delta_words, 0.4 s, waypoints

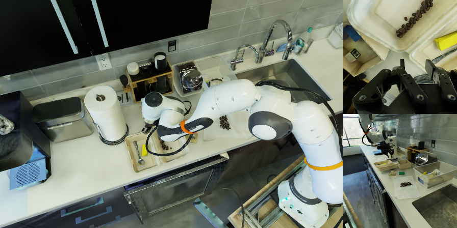R -114 1070 635, -13 97 21, -48 12 -87, 45. Camera 1188, 0 83 56, 100 0 0

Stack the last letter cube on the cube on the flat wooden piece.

R right 32 up 3 away 86 tipnear 6 cw 29 tipleft 2 open 1
